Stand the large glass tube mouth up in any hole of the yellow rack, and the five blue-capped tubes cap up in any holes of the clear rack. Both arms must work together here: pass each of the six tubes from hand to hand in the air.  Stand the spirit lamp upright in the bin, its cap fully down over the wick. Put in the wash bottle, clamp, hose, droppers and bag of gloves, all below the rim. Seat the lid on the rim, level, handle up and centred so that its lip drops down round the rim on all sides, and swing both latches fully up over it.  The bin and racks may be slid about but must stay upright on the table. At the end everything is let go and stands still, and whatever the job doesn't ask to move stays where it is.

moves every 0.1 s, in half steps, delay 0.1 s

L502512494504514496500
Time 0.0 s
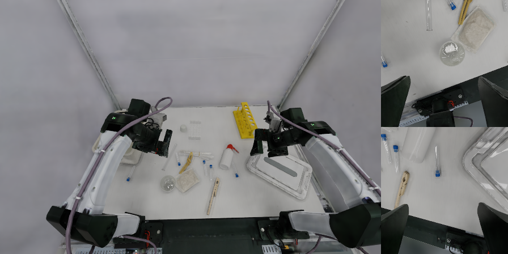C551 R572657337468588535595530511088 L461643332525590536594486468088

L507524486510528493500
L511530481515542489460
L517522481523552485460
L521512487529556482468
L525516489529560480494
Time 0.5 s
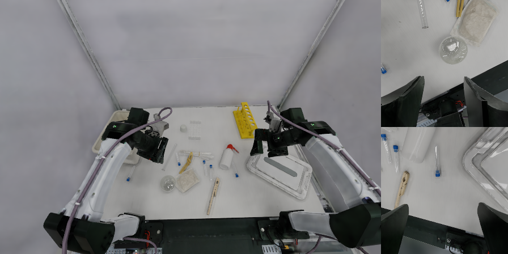C551 R572657337468588535595530511088 L461651328533589533587485454049

L525518489527560479500
L527520489527560479500
L529520488527562479500
L529518486529562480500
L529516484529562478500
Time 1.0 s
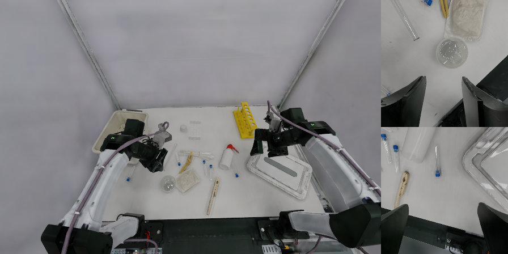C551 R572657337468588535595530511088 L463658324549582528568484428045

L529516482529562478500
L529518482527562477500
L529518480527562477500
L529516480525558477500
L527514479521552477500
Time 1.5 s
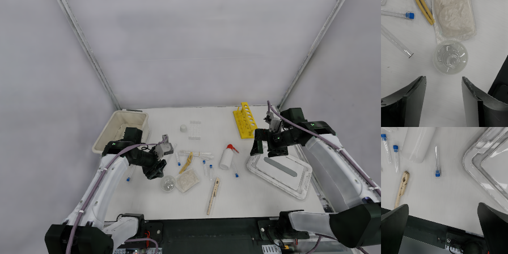C551 R572657337468588535595530511088 L465664321562576520542489410045

L525512479517544479500
L521506481509532480500
L521504479505528482500
L521504479505526482500
L519506475503526482500
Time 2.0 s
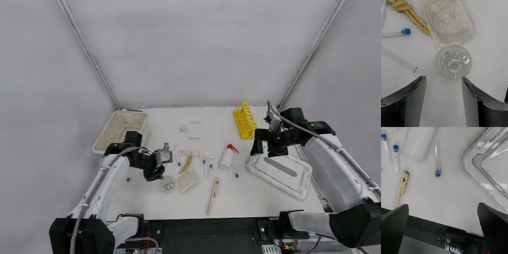C551 R572657337468588535595530511088 L466667320569571513520499402045

L520508473501526482500
L517506475501524482500
L517500477499518484500
L517496479497512486500
L517490481495506486500
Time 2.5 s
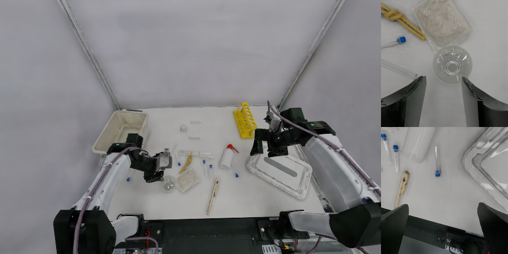C551 R572657337468588535595530511088 L467670318573569506505503400045

L515490483493504486500
L515490481493502486500
L515492481491502487500
L513492485493500488500
L511494489494500492500
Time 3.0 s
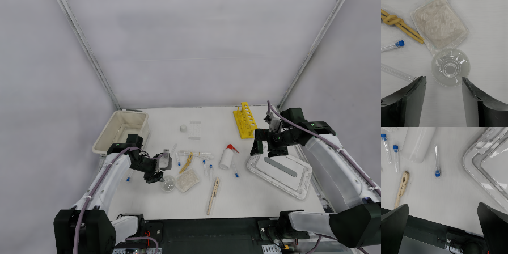C551 R572657337468588535595530511088 L468670317575566504503502400045

L506496494496500494500
L502498496
hold
hold
hold
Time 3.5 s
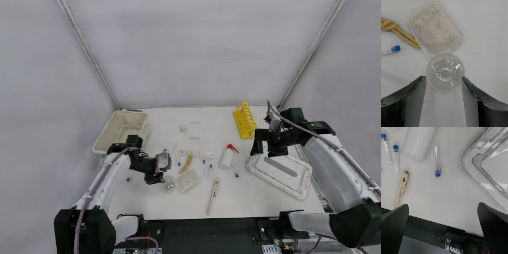C551 R572657337468588535595530511088 L469669316577564503503500400045

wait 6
R474514501500500496500 L498518502
R448530499500500492500 L498536502
R426544500501502490500 L498550504
R444534505502504492500 L497538510
R449532517505512490460 L497528516508500502500
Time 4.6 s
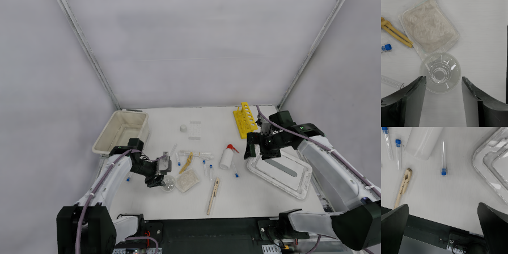C551 R564661335469590531595527515088 L469674314577564500503496400045

R447534523507514490460 L497524518510500503500
R433546520507512486460 L497528514508500502500
R445538515505510490471 L497524512506500502500
R449536517507512490476 L497516514506500502500
R447534521509514490488 L497512514506500502500
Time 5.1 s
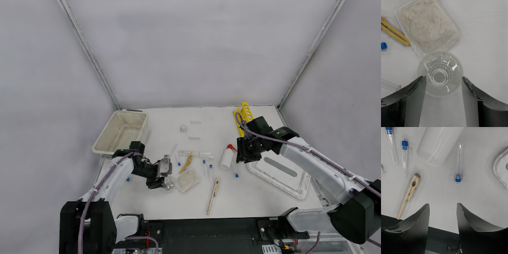C551 R552668335475592531597521515027 L469679314577564501503497400045

R431542518509512488500 L497512512506500502500
R445536515507510490500 L498512508
R445534517507512490500 L498510508
R445530523511514491500 L497506510
R429534524511512489500 L497506510
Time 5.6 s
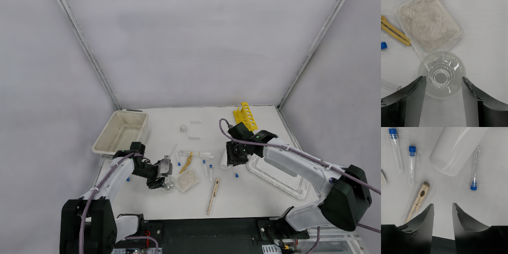C551 R542675334481593531598515514021 L469680315577564501503498400045

R439520523510510493500 L498506508
R437516525512510495500 L498506508
R436514527514512495500 L498504508
R420524528514512493500 L498504508
R435520520512508495500 L498502506
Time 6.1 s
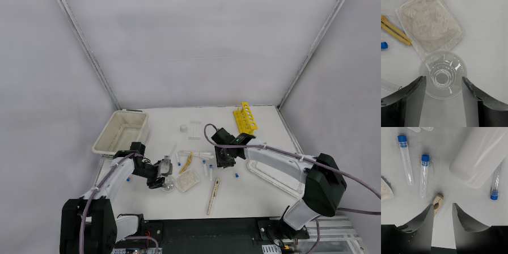C551 R530683335489594531599507511021 L469681315577564502503499400045

R437522519510510493500 L498502504
R439520521510510493500
R423524524513510491500
R445522513509508490500
R476512505507508490500
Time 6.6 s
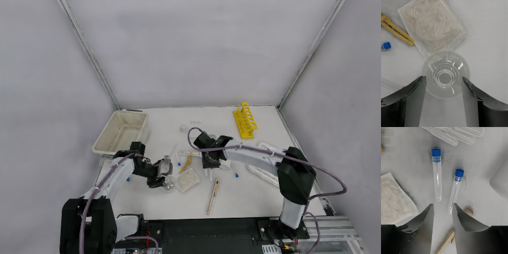C551 R516690336493594533599503511021 L469681316577564503503500400045

R502496508506508492500
R507486512508508494500 L500502498500500502460
R507488514508506496500 L500500498500500500460
R507490512506506496500 L500500500500500500470
R505490510506506496500 L500502502500500500479
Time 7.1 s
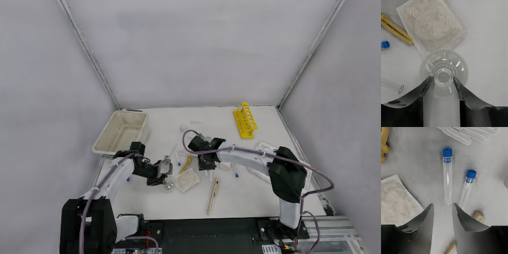C551 R513692336496594534600501510021 L469681315577564503504499400022

R504492506 L500502502500500500479
R502496504 L500502502500500500479
L500488500
L500472500
L498444506500492500490
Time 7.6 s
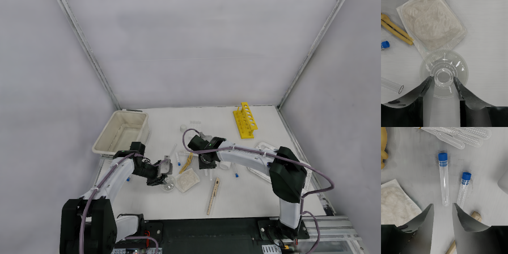C551 R514691337498593537600499507021 L469681315577564503504499400022

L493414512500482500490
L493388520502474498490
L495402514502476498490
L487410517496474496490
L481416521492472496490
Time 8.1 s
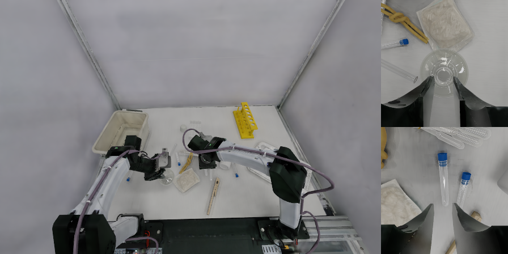C551 R514691337498593537600499507021 L468669319575565511512504401011

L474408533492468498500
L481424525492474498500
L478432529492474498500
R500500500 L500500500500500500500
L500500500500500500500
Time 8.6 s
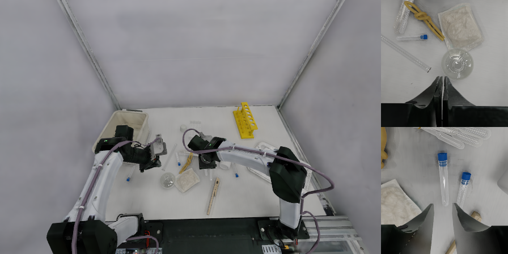C551 R514691337498593537600499507021 L464657324574564521524504403000

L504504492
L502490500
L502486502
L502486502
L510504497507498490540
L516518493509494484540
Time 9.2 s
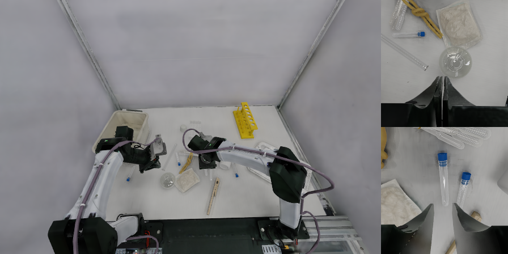C551 R514691337498593537600499507021 L464659324573565520526501403000

L521530489509492478536
L522512495507494478506
L524500505509494478500
L522498509507494478500
L522502503505494478500
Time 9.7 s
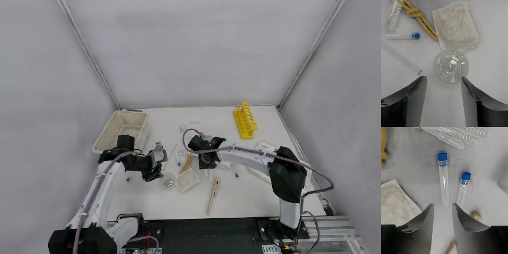C551 R514691337498593537600499507021 L465666321576561524528502404043

L520500501505496478500
L520496503505496478500
L518496503505496478500
L518496501505496480500
L516494503505496482500
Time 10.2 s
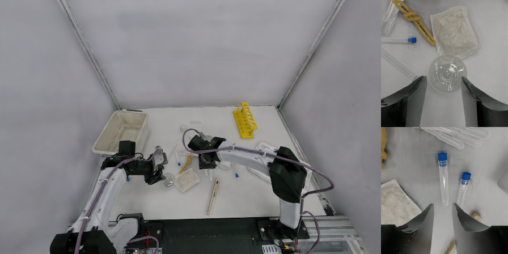C551 R514691337498593537600499507021 L467670320579556526531501405043

L514488503505496484500
L512484505505498486500
L510482505503500488500
L510484503503500488500
L508486500501500488500
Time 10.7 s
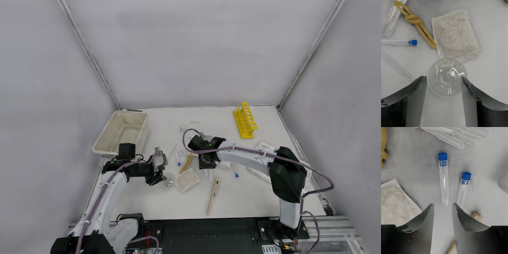C551 R514691337498593537600499507021 L468671320580553528532502405043

L508486500501500488500
L508488500501500490500
L506492500500500494500
L504496500
hold
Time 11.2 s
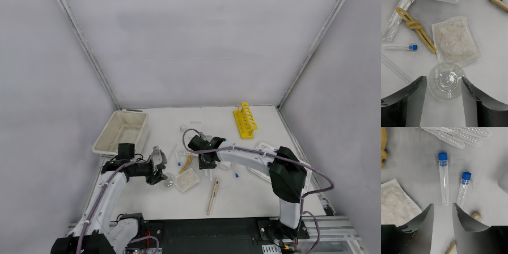C551 R514691337498593536600499507021 L469669321582549529532501405043

hold
hold
hold
R504500502500498500500 L498520498498500502500
R508502502498494500500 L496538496496498504500
R506502502 L496556496
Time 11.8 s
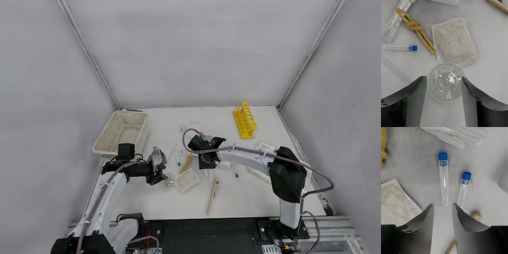C551 R514691337498593536600499508021 L469670320582549529533500405043

R506502502 L496562500
R506500502 L496552508
R506500500 L495540512
R506500500 L493524514504500504500
R506500500 L493516512504500504500
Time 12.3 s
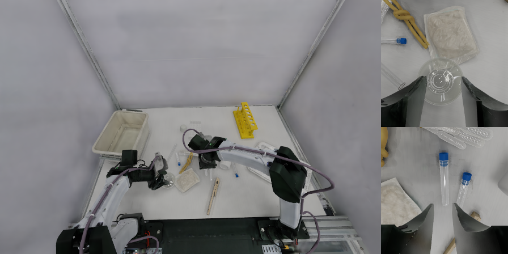C551 R514691337497593535600499510021 L469679319583549528533498406043

R506500500 L495512510
L496510506
L496510504
R498496500 L496510504
R498496500 L496508502
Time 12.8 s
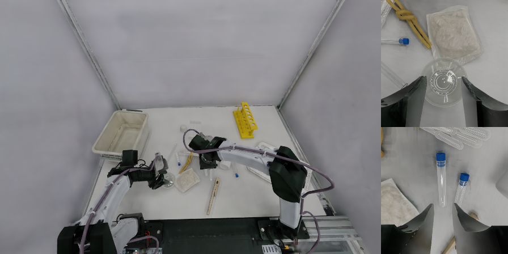C551 R515692337498594535599498510021 L469680320582549528533499406043

R498496500 L496508502
R500496500 L496506502502500504460
R500496500 L496504502502500504460
R500496500 L496504502502500504471
R498494500 L496504502502500504479
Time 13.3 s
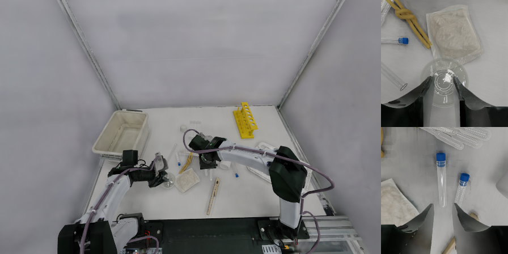C551 R515692337498594535599499510021 L469681320583549528533499406022

R498496500 L496504502502500504479
L496504502502500504479
L496504502
L496504502
L496490502
L496476500
L491448510500494502490
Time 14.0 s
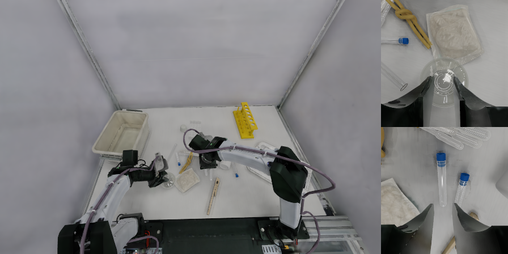C551 R515691337497594535599499510021 L469681320582549528533499405022

L485420519500490502490
L484394529500486498490
L491408524500488494490
L487414523496486492490
L483422525493486490490
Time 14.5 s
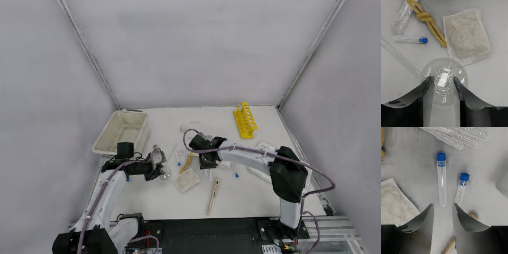C551 R515691337497594535599499510021 L466671325578553534537505407022

L474408541493482488490
L482422535495486488490
L482428535495486488490
L482430535493486488490
L473418551495484488490
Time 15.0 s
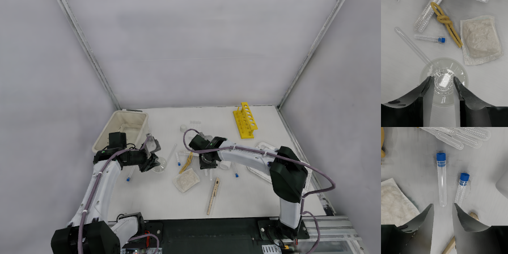C551 R515691337497594535599499510021 L460661332575553539544504410022

L480428541497486488490
L478432541497486488490
L476434541495486488490
L467426556495484488490
L475434545497486488490
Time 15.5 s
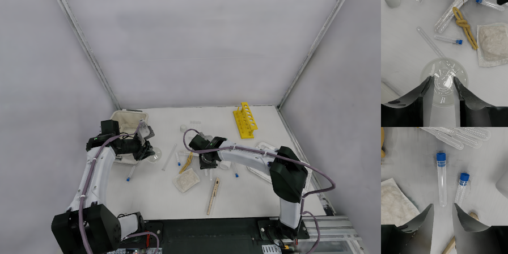C551 R515691337497594535599499510021 L453652342572553545551503414022

L476438543497486488490
L476438543497486488490
L467428558499484488490
L473438549499486490490
L473442547499486488490
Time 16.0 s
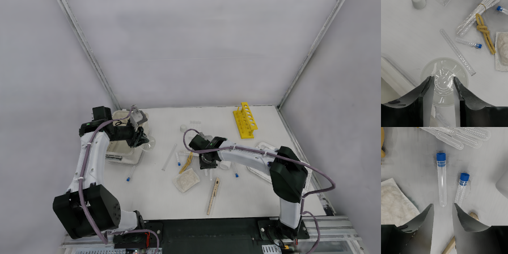C551 R515691337497594535599499510021 L446645353568553550558504418022

L471442546497484488490
L463436560499482488490
L471444546499486488490
L471448546499486488490
L471448548497486488490
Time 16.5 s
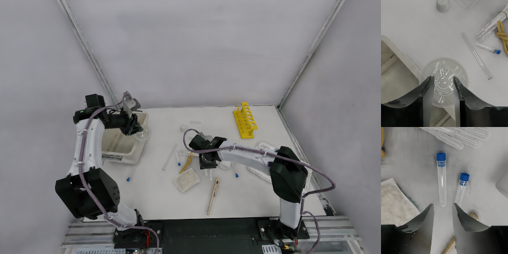C551 R515691337497593535599499510021 L438639364564553556564504423022

L462440562499482488490
L471448548501486490490
L471456546499484488490
L469456548499484488490
L460450564501482488490
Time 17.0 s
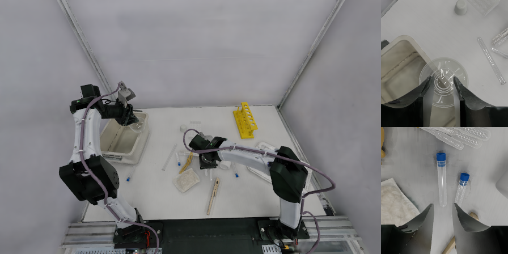C551 R515691337497593535599499510021 L431636375560553560569503428022

L467456548501486488490
L467468546499486488490
L467474548499484488490
L465470556501484490490
L469474546501486490490
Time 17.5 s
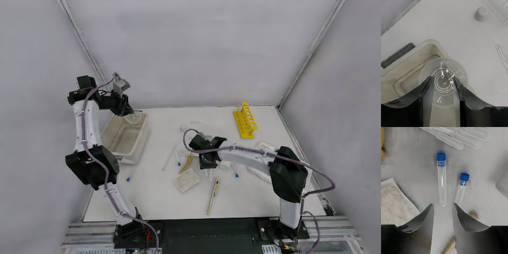C551 R515691337497593535599499510021 L423634388555553565575503434022

L478488531499486488490
L487496517499488488490
L491496514501488488490
L491494518505490490490
L491490520506492492490
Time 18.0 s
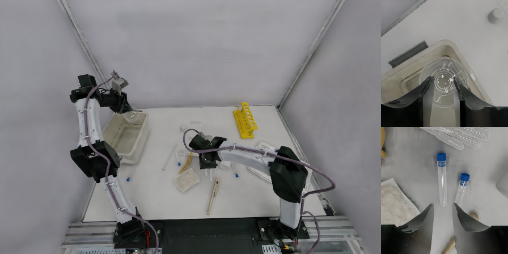C551 R515691337497593535599499510021 L418638394552554566579500438022

L491482518508492492490
L493480518510492493490
L493486518508492492490
L493484516506492492490
L495472514510494493490
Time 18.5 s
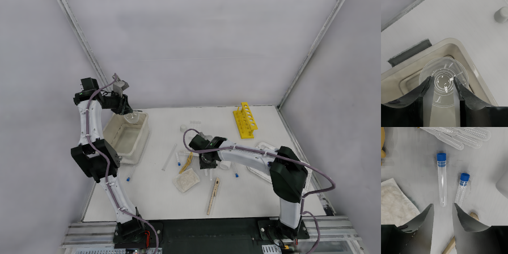C551 R515691337497593535599499510021 L417643396550555567581499441022

L497468512510496493490
L500470508508496492490
L500468506508496492490
L500468506508496492490
L502468504508498492490
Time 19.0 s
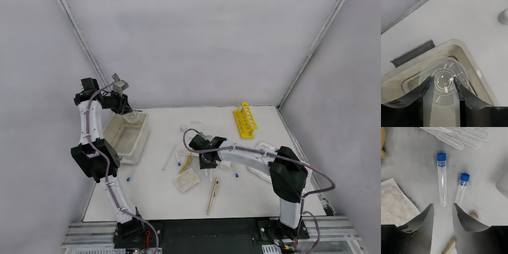C551 R515691337497593535599499510021 L416643397549554569581500442022

L502468502506498492490
L504470502506498492490
L506470500506500494490
L508472500508502496490
L508474500508504496490
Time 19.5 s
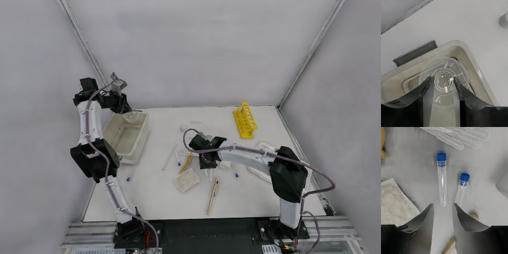C551 R515691337497593535599499510021 L415642398548553570583498444022

L508476498506504498490
L506480496
L504484496
L502486496
L500490496
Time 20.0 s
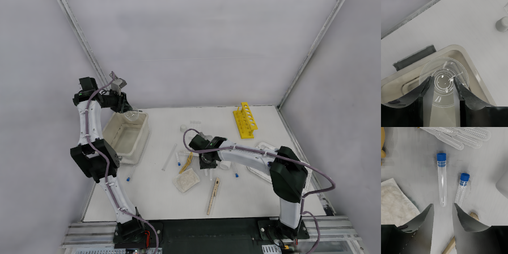C551 R515691337497593535599499510021 L416640398550551570582498443022

L500492496
L500494496
L500500496
hold
L500506498
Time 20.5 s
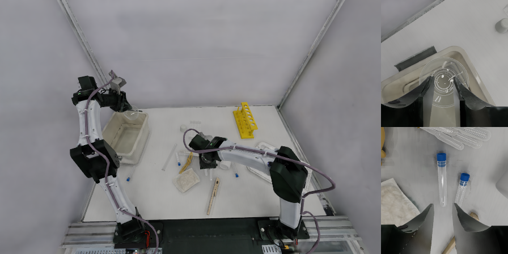C551 R515691337497593535599499510021 L416639398550550571582499443022

L500506498
L500504500
L498504500
L500504500
hold
hold
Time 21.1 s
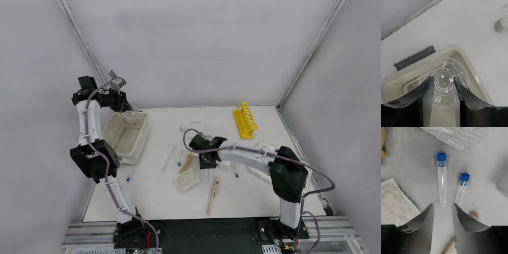C551 R515691337497593535599499510021 L416639398550550571582498443022

hold
R500526498 L504526502
R498552496500498500500 L508548500
R498562496 L508570500502498502490
R502568496 L504574508
R500556498 L497580516508498504490
R498550498 L493582522510496507490
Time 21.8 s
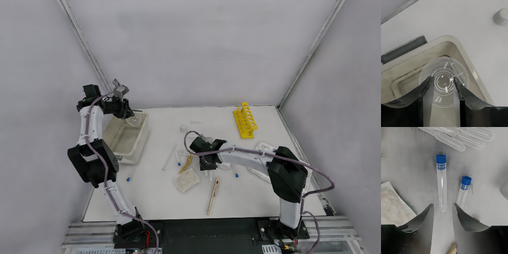C551 R515695337496593536599500510021 L417649395551552569582496443022

R502546496 L495588522508496506490
R504542494 L495590522508496504490
R506542492 L493588522508496506490
R506542492496498494500 L493590522508496504490
R506540492496498494500 L495582520506496504490
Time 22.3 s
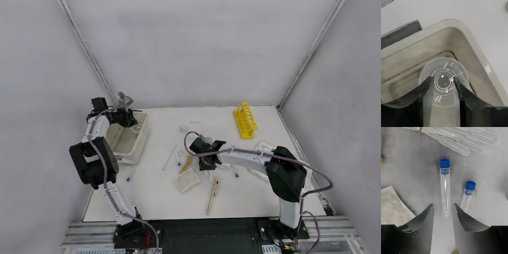C551 R514696338495593537599502510021 L417665395550551570582497443022

R509540490496498494500 L493576518504496504490
R509540490496498494500 L495566516
R509538490496498494500 L495564514
R508532492496498494479 L497562510
R502520494498498496479 L498562508494496500490
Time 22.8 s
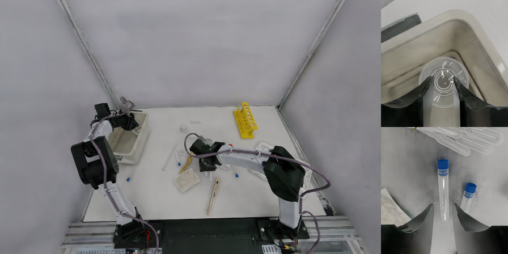C551 R515700337496593536599500510016 L416671396549548573582502443022

R500492498500498500488 L498562506492496498490
R498478498500500500490 L500560504490496497490
R502448496512490507490 L502560504490496497490
R508420494523482513490 L502560502488496497490
R495400512535474518490 L502560502488496497490
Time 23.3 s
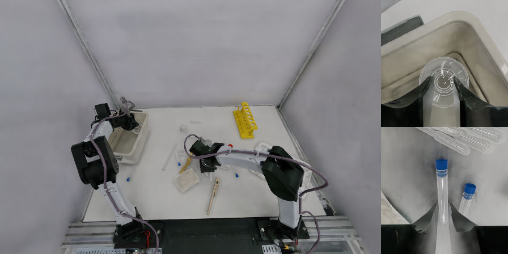C551 R516700336497593536599499512010 L416671397548547574582504443022

R474380541545472525490 L500556500488496497490
R461398554539478522490 L502538498490498497490
R455422562539478520490 L504512500496498498520
R452434565539478518490 L504492504502500500520
R457438560535482518490 L504492502502500500518
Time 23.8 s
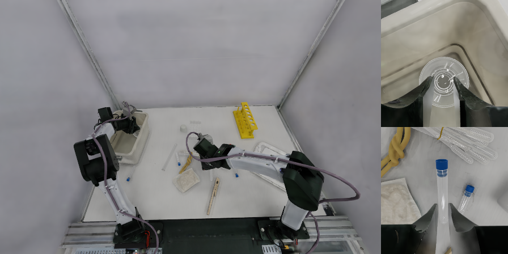C551 R512689340481585550596505528010 L416679397548551572583500445031

R450436567539480520490 L504466500
R446436571541478520490 L502438498
R453444561535482518490 L500436496
R453448561533482518490 L500406498
R455456562531482518490 L502390496
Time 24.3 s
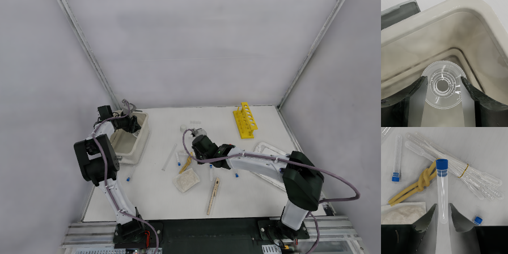C551 R503682348466572561590507542010 L416677398548551571583499445041

R452460565531482518490 L502372492
R461466552525486515490 L502388492
R455462552527482518490 L527398481494504496500
R447456555529480520490 L550412473483508489500
R445454559531478522490 L562420469477510485500
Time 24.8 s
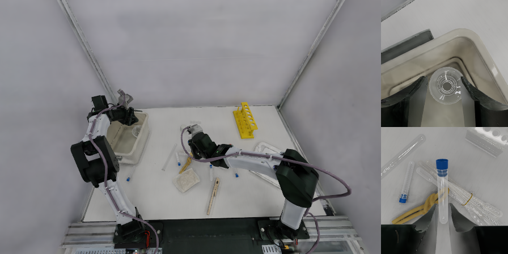C551 R497680356457561566586505551010 L416661399548550572583500444041

R440452565533478522490 L578434464473510480500
R436444567535476524490 L589466457467510476500
R434434566537476526490 L591488453461510474500
R428424570538474528490 L595490455461512474500
R426414572540474530490 L596486461465512474500
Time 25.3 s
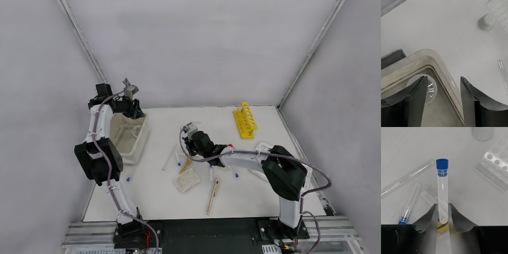C551 R489682364445550567578502562010 L430650396556554563579488440041

R428412570540474530490 L592488461467512474500
R447420553533480526490 L596492459465512474500
R464428536525486521490 L596492461467512472500
R477434523517492517490 L594492463469510474500
R481436519515494515490 L594496461469510472500
